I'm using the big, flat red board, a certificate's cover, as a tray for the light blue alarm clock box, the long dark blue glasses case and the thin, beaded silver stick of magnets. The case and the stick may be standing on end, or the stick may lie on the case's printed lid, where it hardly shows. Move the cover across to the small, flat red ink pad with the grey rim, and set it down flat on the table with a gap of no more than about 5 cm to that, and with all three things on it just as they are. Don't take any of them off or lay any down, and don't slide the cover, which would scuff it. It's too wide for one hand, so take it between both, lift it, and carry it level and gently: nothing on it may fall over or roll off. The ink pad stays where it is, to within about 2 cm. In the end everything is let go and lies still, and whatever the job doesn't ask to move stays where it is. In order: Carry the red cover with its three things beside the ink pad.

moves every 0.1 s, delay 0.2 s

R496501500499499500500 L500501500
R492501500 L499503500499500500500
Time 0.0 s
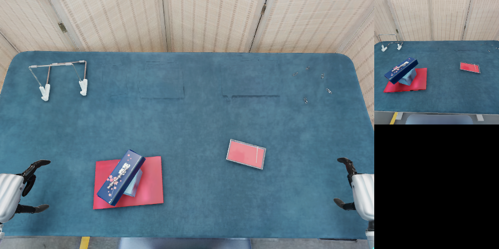C567 R604676283460580544499451587104e617605206 L406672278560574530506459591105e375601206

R479503500496496501500 L498507501497499499500
R468505501493494501500 L497511502496499499500
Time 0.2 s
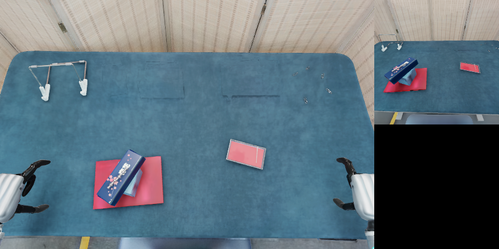C567 R602676284460581544498452588104e617605206 L406672278560575530506459591105e375601206

R474503501495495501500 L498509502497500499500
R474503501495495501500 L499510501497500499500
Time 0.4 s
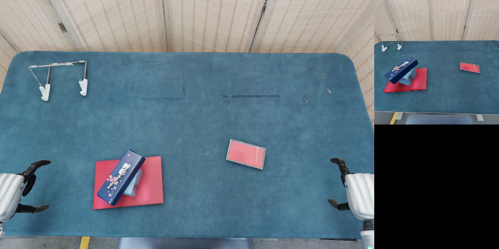C567 R596678283458583538495456590104e617604208 L405674279560575528505461592105e375601206

R469505500493494500500 L498512501496499499500
R466504501494493502500 L499512501496499498500
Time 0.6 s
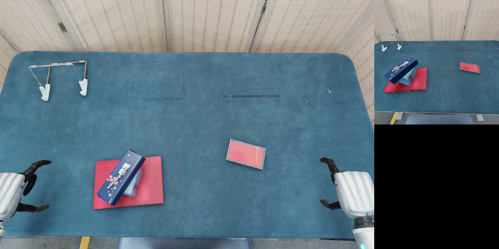C567 R592678283457584534492459591104e617602210 L405675279561575527504463593105e375601207

R468505501494494502500 L500512501496499498500
R466506501493494501500 L500513501496499499500
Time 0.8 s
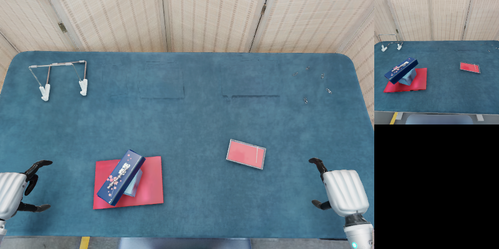C567 R583679283454585526487464592104e617601212 L405678279562575525503466594105e376602208

R466505500493494501500 L500512501496499499500
R467505500494493501500 L501512501496499499500
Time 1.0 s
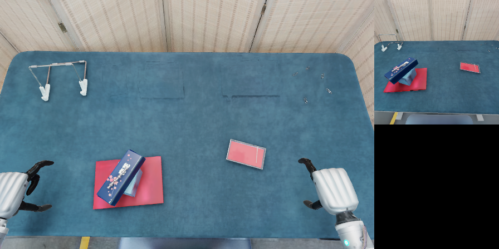C567 R577680283453586522484468593104e617601214 L404680280562575524502468595105e376602208

R465506501493493502500 L501513502496499499500
R467505501493494501500 L501512501496499498500
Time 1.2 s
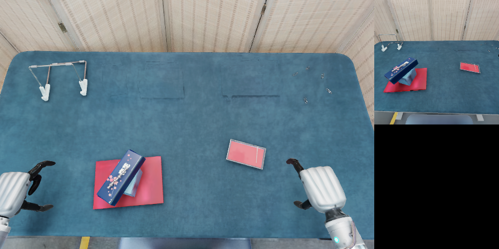C567 R571681283452586516480472594104e616600217 L404683280562575522501471596105e376603209

R466505501494494501500 L502512501496499498500
R464506501494493502500 L503513501496500499500
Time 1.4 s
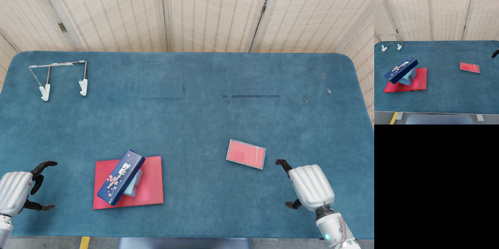C567 R564683283452587509476477594104e615600220 L404685280563575521500473596105e376604210

R464506501494493502500 L503512501496500499500
R465506501494494502500 L503511501496499499500
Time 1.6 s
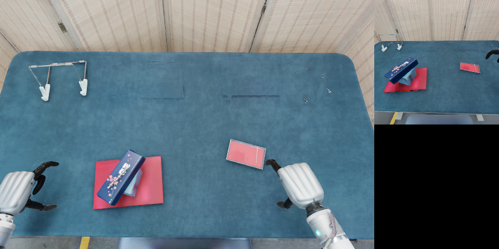C567 R558684283451587503472481594104e614600224 L405688280564575519499476597105e377604210

R463507500493494502500 L503512501496499498500
R464506500493493502500 L504512501496499498500
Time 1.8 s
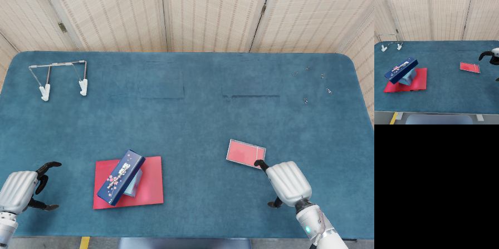C567 R551686283450587497468485594104e612600228 L405690281564575517499479598105e377605211

R464506500493493502500 L504512501496499499500
R464508500493493501500 L505512501496499499500
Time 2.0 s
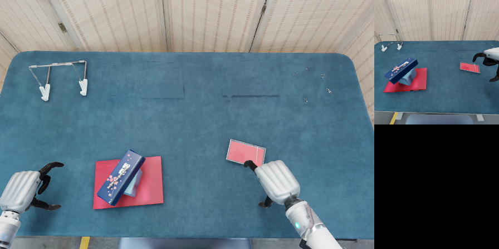C567 R544687282450586490464489593104e610601232 L406692281565574516497482598105e377606212

R464507500494493501500 L504511501497499498500
R464507500494493501500 L504510501497499498500
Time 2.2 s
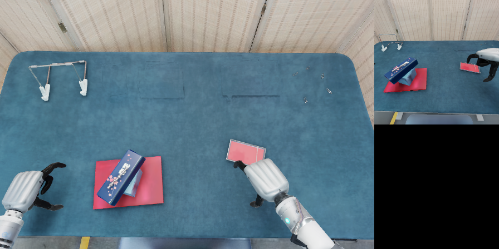C567 R538689282450585484460494591104e607601237 L407695281566574514497484599105e378607213

R464509500494493501500 L505511501496499499500
R466509500494493502500 L506511502496500499500
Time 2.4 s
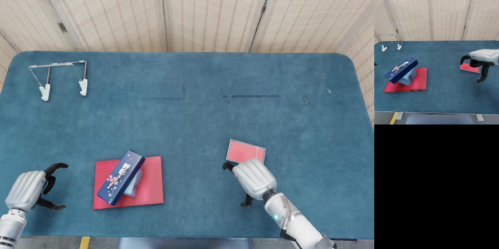C567 R531691282451584478456498590104e603602241 L407697281567573513495487599105e378608213

R467510500494493502500 L506511501496500498500
R466512500493493501500 L505511501496499498500
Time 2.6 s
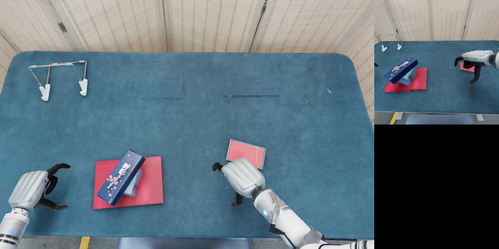C567 R524693282451582471451502587104e599602245 L408699281567573511495490599105e378608214

R466511499493494501500 L505510500496499499500
R467512499494493501500 L506510501496499499500
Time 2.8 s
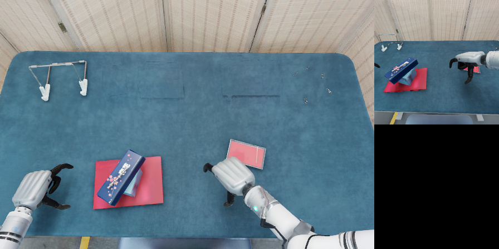C567 R518695282452581465448506585104e595603249 L409701281568573509494492600105e379609215

R470513499494493501500 L507510501497499498500
R474512499495495501500 L506509501497499498500
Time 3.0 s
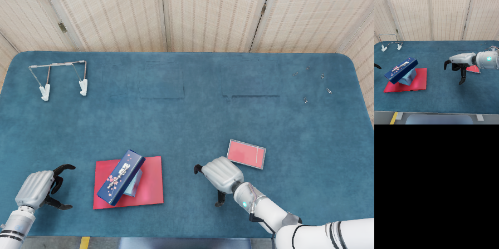C567 R511697281454579460444509582104e590603253 L410703282568573508494495600105e379610216

R480508499497496500500 L504506500
R484507498497497500500 L503504501498500500500
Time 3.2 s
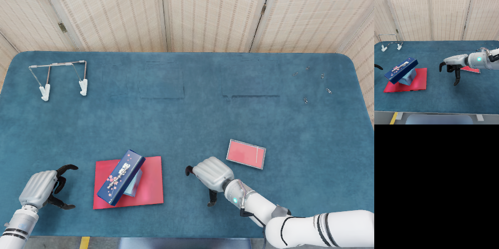C567 R506700281455577455441512580104e586604255 L411705282569572507493498600105e380611217

R487507499497497501500 L503505501
R489507499497498501500 L503504501499500499500
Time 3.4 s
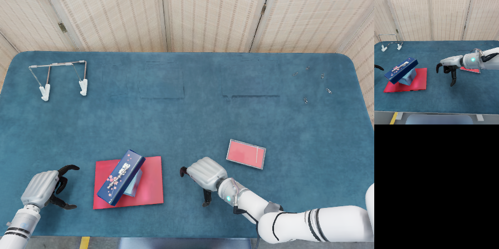C567 R503701281456576453439514578104e583605256 L411706282569572506493499600105e380611217

R491506499498498500500 L502503500
R492504499 L502503500499500500500
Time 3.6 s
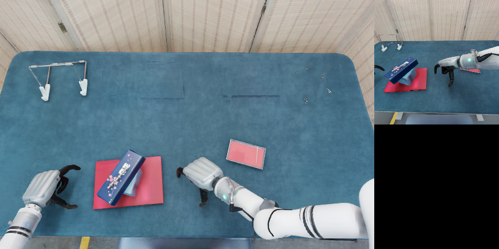C567 R501703281456575450438515577104e582606257 L412707282570571506493499600105e380611218

R493504499499498500500 L502503500
R493504499 L503502500499500499500
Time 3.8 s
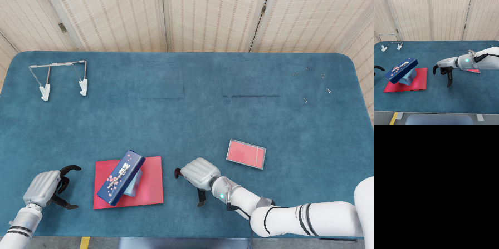C567 R500704281457575449437515576104e580607257 L412707282570572505493500600105e380612218

R494503499498499501500 L502502500
R494504499 L502502501
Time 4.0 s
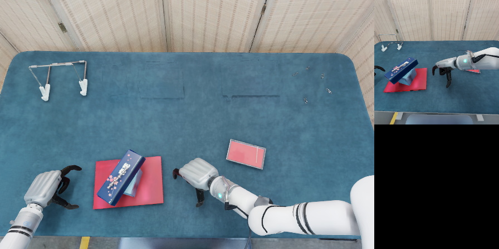C567 R499705280458575448436516575104e579607258 L413708282570571505492501600105e381612218

R497503500 L502501500
R498501499
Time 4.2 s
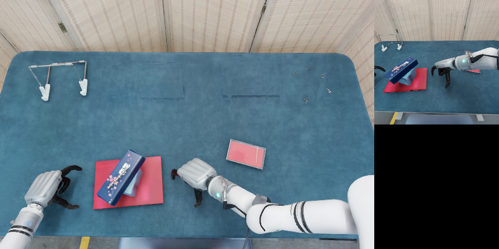C567 R498705280458574447436517575104e579608258 L413708282570571505492501600105e381612218

hold
hold
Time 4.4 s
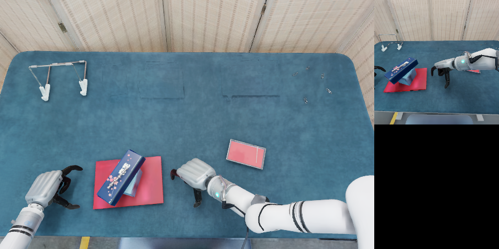C567 R498706280458573447436517575104e579608258 L413708282570571505492501600105e381612218

R497502501 L502502501
R496503501 L504504503
R496503501 L504504503
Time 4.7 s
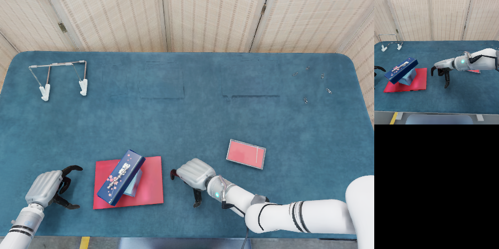C567 R497706280458573447436517575104e578609258 L413708282570571505492501600105e381613218

R496504501 L504504503
R495505501 L504505503
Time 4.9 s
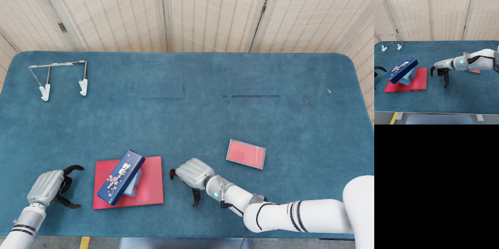C567 R496706281458573447436517575104e577609258 L414709283570571505493501600105e381613219

R495504500 L504504502
R495503501 L504504502
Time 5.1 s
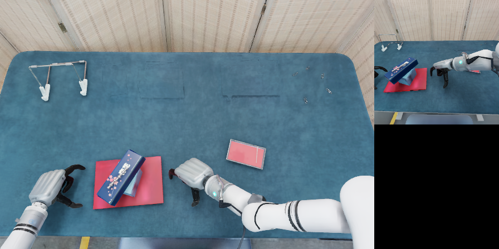C567 R496707281458574447436517575104e577610258 L415710283570571505492501600105e382614219

R496504502 L504504503
R496504501 L504503503
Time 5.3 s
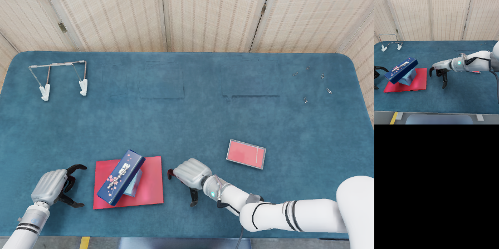C567 R495708281458573447436517575104e576611258 L415711284570571505492501600105e382615219

R496504500 L504504503
R495504501 L504505503
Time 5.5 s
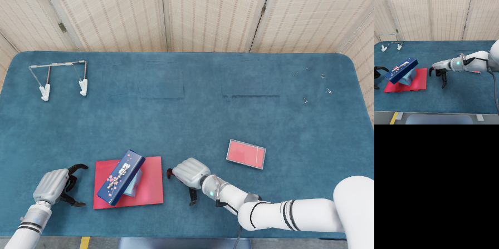C567 R494709281457573447436517575104e575612258 L416711284570571505493501600105e383616220

R496504501 L504504502
R497504500 L502503501
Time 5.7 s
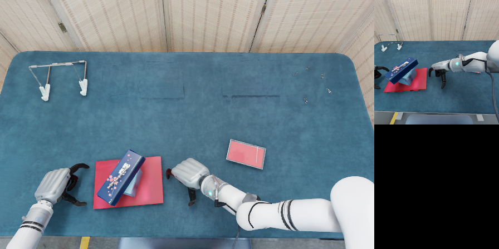C567 R493710282457573447436517575104e574612258 L417712285570571505492501600105e383617220

R499504500 L500504501
R500504500 L500504501
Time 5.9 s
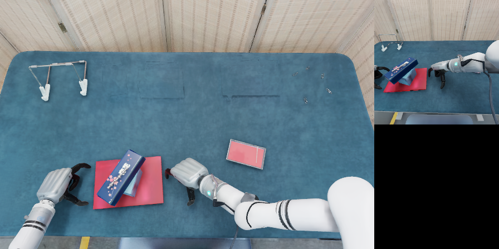C567 R493711282457573447436517575104e574613258 L418713285570571505492501600105e384618220

R500504500 L501504500
R500503499 L501504500
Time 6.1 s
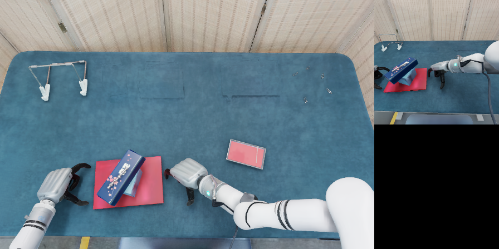C567 R492711282458573447436517575104e573614258 L417714285570571505492501600105e384618220

R500503499 L500503499
R500503500 L500503499
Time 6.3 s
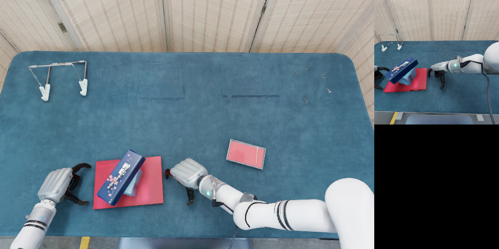C567 R492712282458573447436517575104e573615258 L417715286570571505492501600105e385619220

R500503500 L500504499
R500500500 L500500500
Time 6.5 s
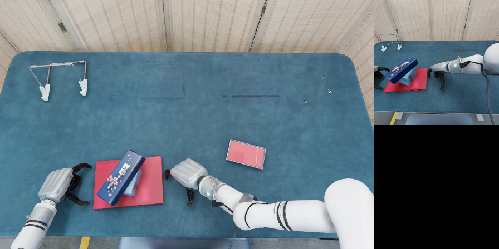C567 R492712282457573447436517575104e573615258 L417715286570571505492501600105e385619220

L500500500
hold
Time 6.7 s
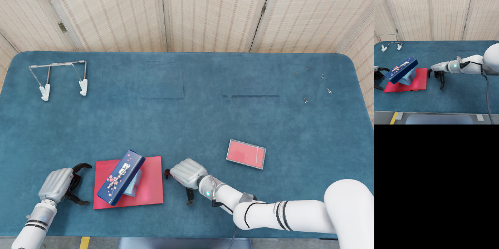C567 R492712282457573447436516575104e573615258 L417715285570571505492501600105e385620220

hold
hold
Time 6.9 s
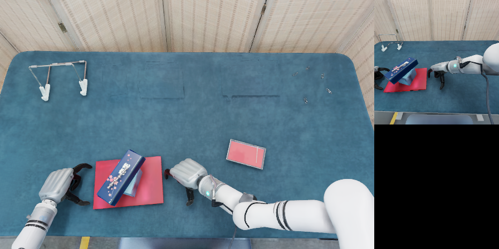C567 R492712282457573447436517575104e573615258 L417715286570571505492501600105e385620220

hold
R498499500 L502499500
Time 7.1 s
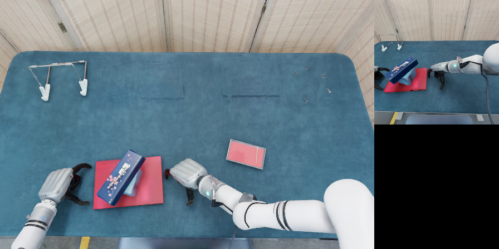C567 R492712282457573447436517575104e573615258 L417715286570571505492501600105e385620220

R496498500 L504497500
R494499500 L507498501
R492501499 L507499502
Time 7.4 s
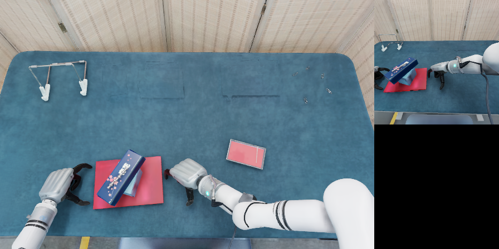C567 R491712282457573447436517575104e572615258 L419715285570571504493501600105e385619221

R493501498 L507500501
R495501498 L506500500500501499500
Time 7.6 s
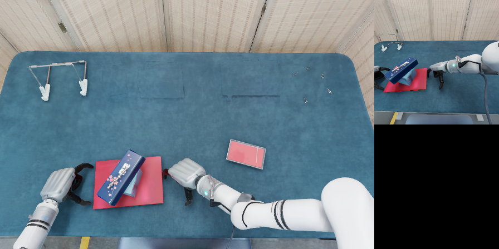C567 R490712282457573447436517575104e571615258 L419715286570571504493501600105e385620221

R495501498 L506500500
R494500496500499501500 L508500499500502499500
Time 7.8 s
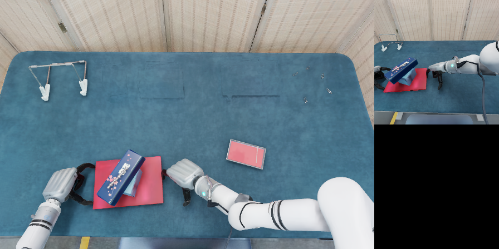C567 R489712282457573447436517575104e570615259 L420715286570571504493501600105e385620221

R493500494499498501500 L511500499
R492500493 L514500499499502498500
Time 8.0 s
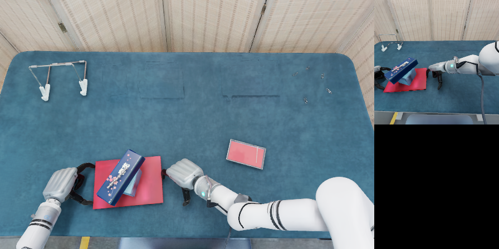C567 R489712282457574448436516575104e570615259 L420715286570571504493501600105e385620221

R492499493 L513499498499502497500
R490498491499497501500 L516499498499503497500
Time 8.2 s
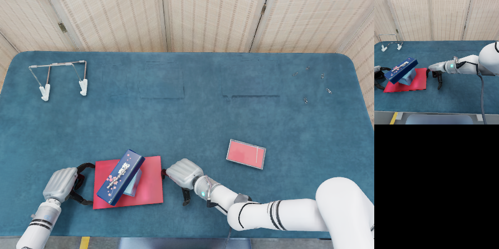C567 R489712282458574448436517575104e570615259 L420715286570572504493501600105e385620221

R489498490498497502500 L518499498500504497500
R489497490498497502500 L518498498500504497500
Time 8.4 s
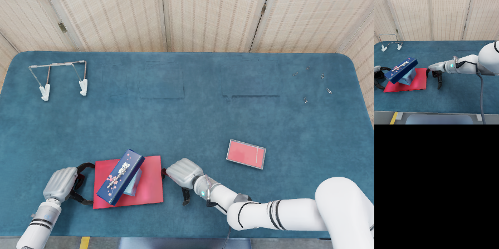C567 R489712282458574448436517575104e569615259 L420715286570571504493501600105e385620221

R489496490499497502500 L518497498500503497500
R489495490499497502500 L518495498500503497500
